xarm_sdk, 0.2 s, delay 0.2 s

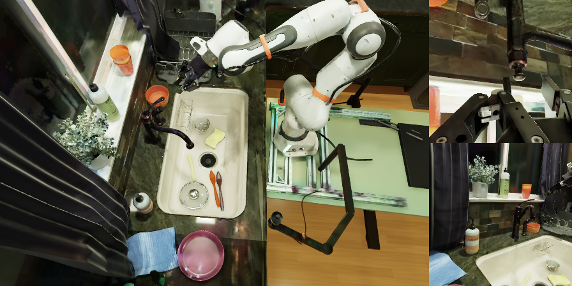R 520 14 327, 68 35 -64, -46 89 0, 41. Camera 261 698 1221, 7 -45 -89, -99 -14 -1
arm.set_servo_cartesian([519.6, 13.6, 327.3, -179.9, 49.9, -152.3])
arm.set_gripper_position(393)

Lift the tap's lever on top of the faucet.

arm.set_servo_cartesian([538.2, 23.8, 293.2, -180.3, 50.3, -151.7])
arm.set_gripper_position(1)
